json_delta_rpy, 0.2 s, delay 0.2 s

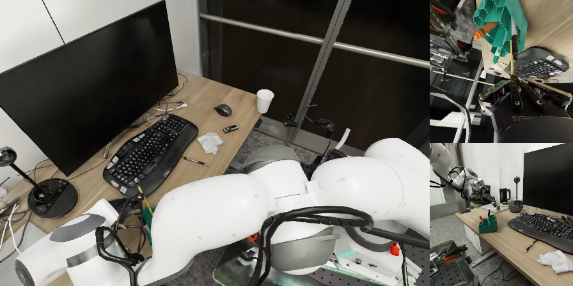R 630 284 167, 14 -81 -56, 92 32 -23, 6. Camera 235 444 837, 36 -55 -76, -84 -54 0

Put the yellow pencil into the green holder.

{"arm": {"position": {"x": 0.2, "y": 0.3, "z": 0.2}, "rotation": {"roll": -0.1, "pitch": 0.0, "yaw": 0.1}, "grip": 0.34}}
